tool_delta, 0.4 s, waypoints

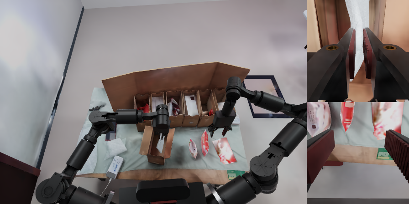R 353 1031 438, 5 99 -10, 100 -4 6, 63. L 19 1107 457, -1 100 1, 98 1 -18, 8. Camera 1300, -2 84 55, 100 3 0

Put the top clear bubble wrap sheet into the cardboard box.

R501499499499500500501 L483499575499498503492
